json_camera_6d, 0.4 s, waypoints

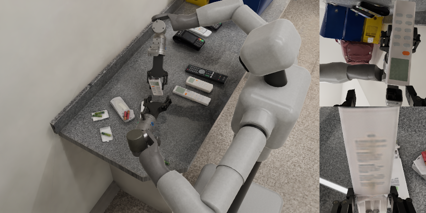R -12 -85 1421, -5 100 -3, -99 -5 12, 45. L -2 -32 1268, 27 -59 76, -95 -2 32, 67. Camera 1169, 0 -63 -77
{"right": {"position": [-0.012, -0.085, 1.421], "rotation": [-0.121, -0.038, -0.992, -0.991, -0.049, 0.123], "gripper": 0.045}, "left": {"position": [-0.002, -0.032, 1.268], "rotation": [0.171, 0.809, 0.562, -0.949, -0.018, 0.316], "gripper": 0.067}}

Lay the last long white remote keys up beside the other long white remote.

{"right": {"position": [0.005, -0.063, 1.381], "rotation": [-0.203, -0.328, -0.922, -0.972, -0.045, 0.230], "gripper": 0.031}, "left": {"position": [-0.002, -0.032, 1.269], "rotation": [0.170, 0.810, 0.561, -0.949, -0.020, 0.316], "gripper": 0.068}}
